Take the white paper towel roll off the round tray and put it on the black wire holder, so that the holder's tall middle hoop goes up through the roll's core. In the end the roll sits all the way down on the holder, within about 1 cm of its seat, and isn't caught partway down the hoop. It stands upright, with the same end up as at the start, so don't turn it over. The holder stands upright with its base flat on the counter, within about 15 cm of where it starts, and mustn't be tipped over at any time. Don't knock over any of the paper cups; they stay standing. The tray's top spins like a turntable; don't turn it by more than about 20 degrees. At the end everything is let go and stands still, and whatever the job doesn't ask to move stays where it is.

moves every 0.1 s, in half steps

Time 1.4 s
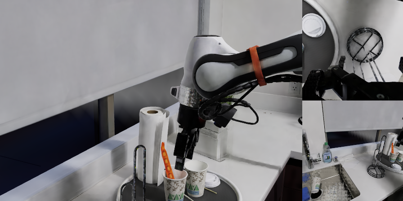C516 R521614479485599497464492407083e626529411

R514484520502502501470
R528466540504506505470
R545444573508512507470
R558424599513516510486
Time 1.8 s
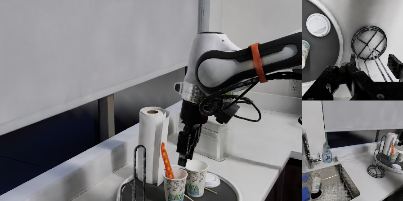C516 R523611485483599499460492409053e627529411

R556422603514516511500
R545428596514514511500
R536438589513514510500
R522456564512510507500
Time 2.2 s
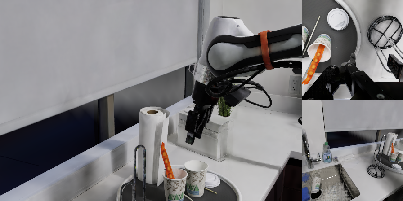C516 R530602499478597506452495412053e629529410

R512462570512510507500
R504466579514512508500
R501464593515516509500
R499474581512514507500
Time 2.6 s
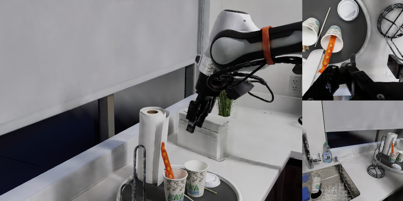C516 R531597508473596513447497415053e628529411

R491480585512516507500
R481482591514518508500
R474482603515522509500
R479486583512518507500
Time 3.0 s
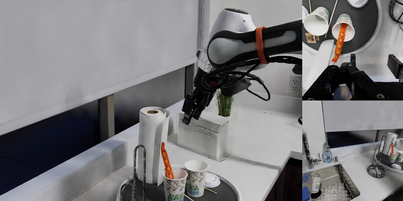C516 R528595519470593520441498419053e625529414

R475490585512518507500
R468490590512520507500
R462490600513522510500
R468492581512516507500
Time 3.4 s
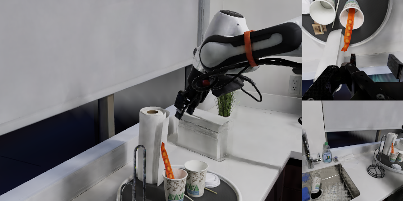C516 R524595530467590528434499425053e620529419

R465494584512516507500
R461496586512518507500
R455494596513520510500
R465494579512516507500
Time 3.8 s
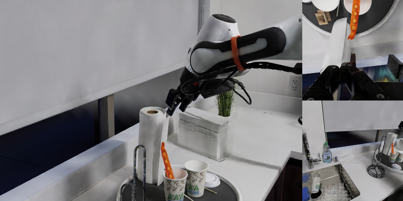C516 R518595540465587535429500430053e613530424

R462496584512516507500
R460496588512518507500
R455494596514518508500
R464494581510514506500
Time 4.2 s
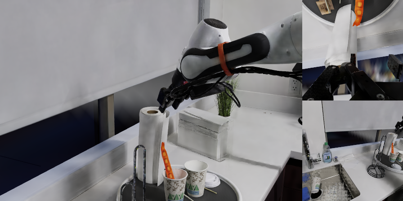C516 R512596550465584541424500435053e607532430

R462496584510514506500
R459494589510514506500
R454492598510516506500
R461492582510512503500
